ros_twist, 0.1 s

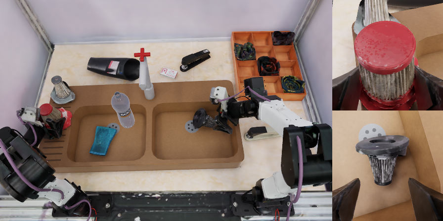R 297 -175 76, 23 75 -62, 96 -26 4, 74. L 303 431 104, 96 -25 -15, -25 -97 -1, 69. Camera -167 -31 964, 49 4 -87, 0 -100 -5

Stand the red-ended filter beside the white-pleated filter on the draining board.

right_twist: {linear: {x: 0.000, y: 0.000, z: 0.000}, angular: {x: 0.00, y: 0.00, z: 0.00}}
right_gripper: {position: 0.075}
left_twist: {linear: {x: 0.011, y: 0.011, z: 0.028}, angular: {x: 0.13, y: -0.12, z: -0.03}}
left_gripper: {position: 0.086}
